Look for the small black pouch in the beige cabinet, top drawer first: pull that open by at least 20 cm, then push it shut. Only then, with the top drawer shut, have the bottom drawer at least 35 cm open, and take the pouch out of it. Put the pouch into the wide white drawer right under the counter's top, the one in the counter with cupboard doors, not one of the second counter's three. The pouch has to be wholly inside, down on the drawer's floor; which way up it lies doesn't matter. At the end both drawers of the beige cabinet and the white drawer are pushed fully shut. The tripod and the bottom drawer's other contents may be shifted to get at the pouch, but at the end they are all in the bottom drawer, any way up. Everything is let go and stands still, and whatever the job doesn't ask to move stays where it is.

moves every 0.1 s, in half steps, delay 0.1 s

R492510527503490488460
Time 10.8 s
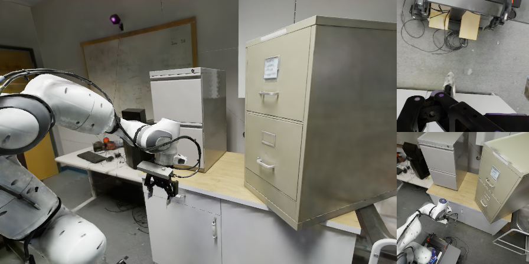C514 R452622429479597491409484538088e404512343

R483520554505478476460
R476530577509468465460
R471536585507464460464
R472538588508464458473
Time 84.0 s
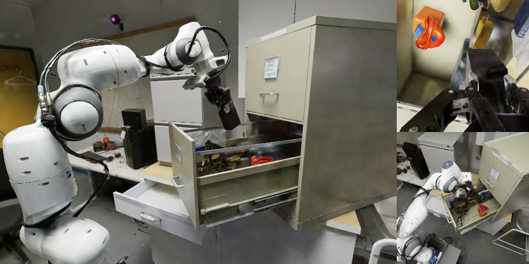C514 R527530457539590517442510581036e422512367

R413446547494484489490
R413476545492490493490
R434492530493496497490
R433502529494496498490
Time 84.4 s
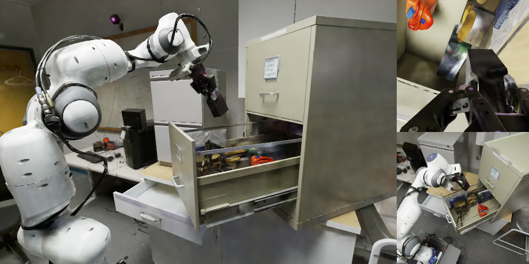C514 R514520465545587520437515576036e419512366

R428508530
R417510532496496499490
R426510525
R424510524496498499490
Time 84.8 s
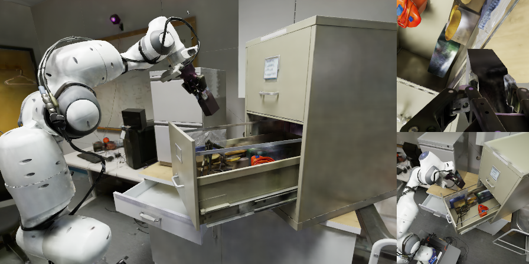C514 R505520472547586521435518574036e417512367

R423512526496498499490
R417512530497498497490
R429512522
R428512523496498499490
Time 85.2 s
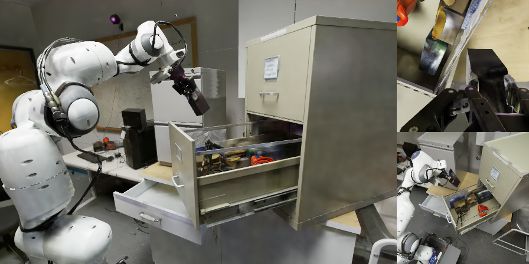C514 R494520479549584522435519573036e415511366

R428512525494498498490
R421512531495498496490
R433512523494498498490
R432518525494498498490
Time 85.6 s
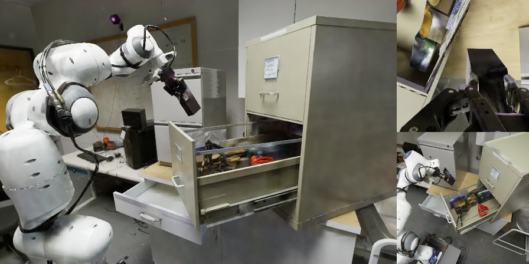C514 R483521485551583523433521572036e414511366

R434524526493498497490
R427528532491498496490
R438526525492500499490
R442538527490500498490
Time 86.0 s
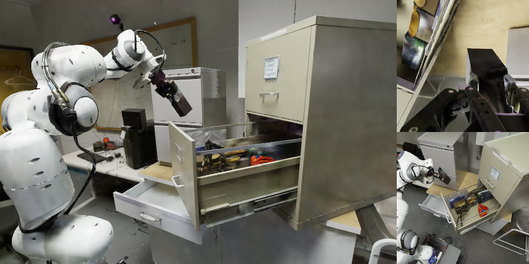C514 R472523490552582524432523570036e412511367

R446550524486500497490
R442560527484500496490
R453554520486500497490
R459564516484500496490
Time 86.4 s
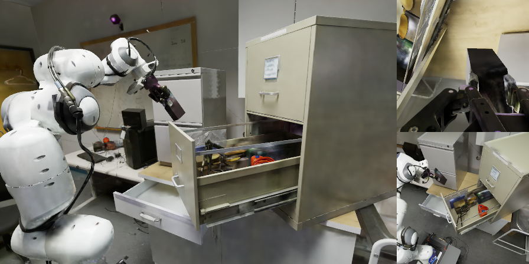C514 R463529495553582522431527568036e411512369

R466572510482502497490
R467584508480502496490
R474572505484502498490
R480578501482502497490
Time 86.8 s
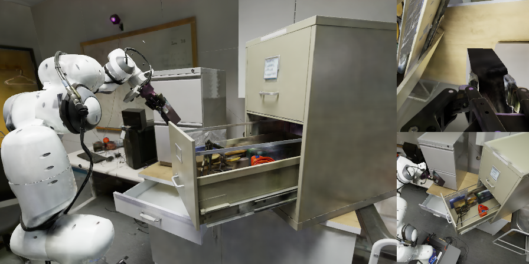C514 R456540499555582517431533565036e410512373

R484582496482502497490
R486592497480502496490
R489578496482502497490
R490580498482502497490
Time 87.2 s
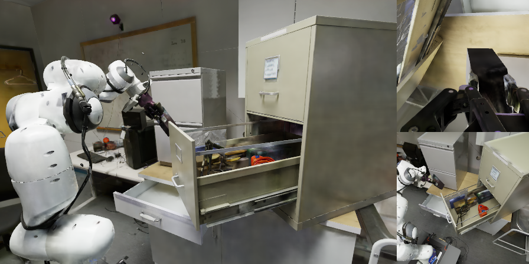C514 R453552499556582511432539562036e410513375

R492584499482500497490
R490592498480500496490
R492578499484500498490
R491580501484500496490
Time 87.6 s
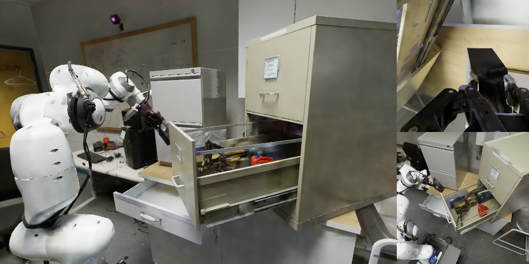C514 R452563499557582505432544558036e410513378

R493582502484500496490
R491590501482500497490
R493578502486500499490
R492580503484500496490
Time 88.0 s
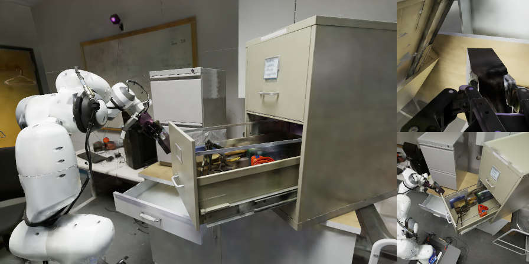C514 R450575499558581499432549554036e410514382

R494582504484500496490
R490590503483500495490
R492578503484500496490
R492580503484500496490
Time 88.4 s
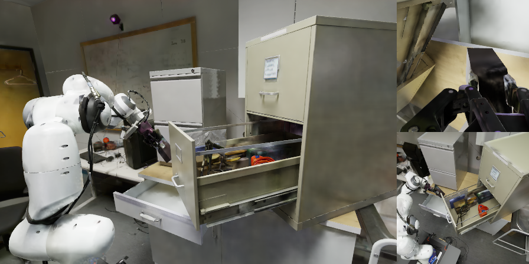C514 R448589500560580492433555549036e410516388

R492582503484500498490
R492590503482502497490
R494576504484502496490
R494580504484502496490
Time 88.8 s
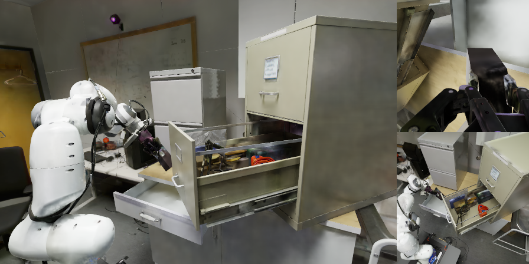C514 R446601500560579487433559545036e409519394

R494582504484500496490
R494588504484500496490
R496574505486500497490
R499578504486502497490
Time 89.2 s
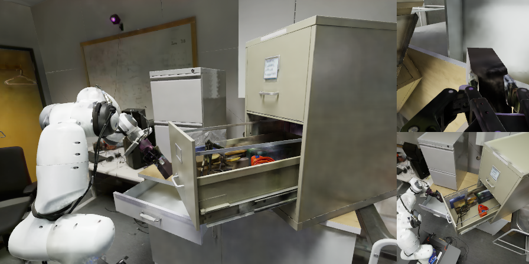C514 R445613500562577482433563540036e409523400

R499582504486502497490
R498588506487502495490
R500574506489502496490
R502578507491502496490
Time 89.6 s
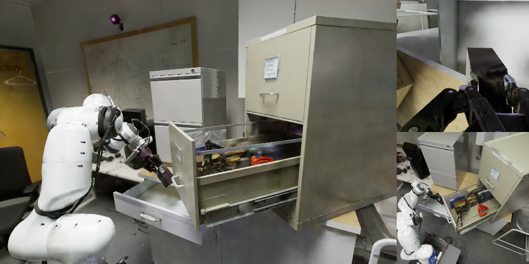C514 R444624500562575478434566537036e409526405

R503580508491502496490
R503586508491502496490
R505572509491502496490
R505576509491502496490
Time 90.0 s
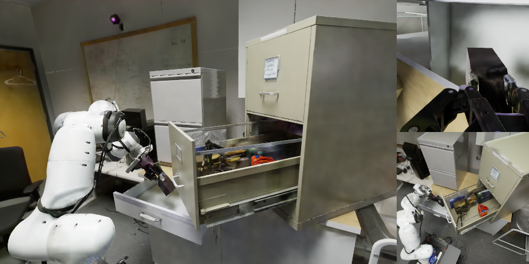C514 R444638499563574475434568533036e409531412

R505580510491502496490
R505586510491502496490
R507570509493502495490
R507566509495502496490
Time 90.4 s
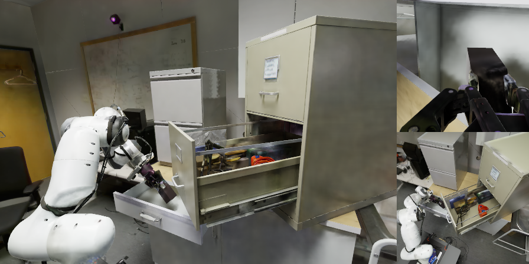C514 R443648499563573473434569531036e410536417

R509556510495502496490
R509550510495502496490
R510544508495504496490
R510530508498504495490
